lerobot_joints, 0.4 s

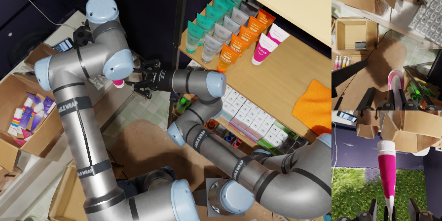R joints -45 -84 -126 8 118 168, 395 171 582, 24 91 -34, -97 26 0, 48. L joints -72 -78 -88 -103 95 -57, 415 233 601, -1 9 -100, 97 -25 -3, 10. Camera -12 64 1463, 31 -1 -95, -1 -100 1
{"right_j1.pos": -45.5, "right_j2.pos": -84.0, "right_j3.pos": -126.5, "right_j4.pos": 7.6, "right_j5.pos": 118.3, "right_j6.pos": 168.4, "right_grip.pos": 55, "left_j1.pos": -71.5, "left_j2.pos": -78.4, "left_j3.pos": -87.7, "left_j4.pos": -102.9, "left_j5.pos": 94.8, "left_j6.pos": -56.8, "left_grip.pos": 12}

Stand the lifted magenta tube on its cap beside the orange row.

{"right_j1.pos": -45.5, "right_j2.pos": -84.8, "right_j3.pos": -126.1, "right_j4.pos": 8.2, "right_j5.pos": 118.5, "right_j6.pos": 167.9, "right_grip.pos": 55, "left_j1.pos": -71.6, "left_j2.pos": -78.5, "left_j3.pos": -87.4, "left_j4.pos": -103.2, "left_j5.pos": 94.8, "left_j6.pos": -56.7, "left_grip.pos": 0}
